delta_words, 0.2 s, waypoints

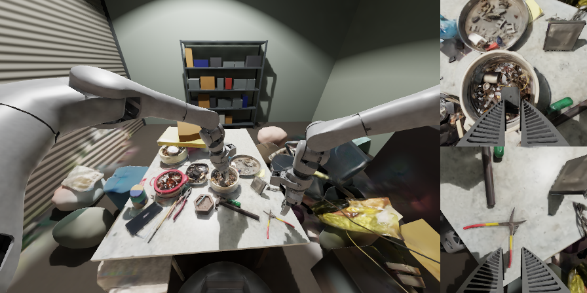R 299 577 344, 0 100 0, 47 0 88, 31. L 23 541 526, 15 96 25, 59 12 -80, 26. Base. Camera 665, 0 54 84, 100 0 0

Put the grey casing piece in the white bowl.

R right 0 open 1 L left 17 down 7 away 32 ccw 1 close 4 B500500500
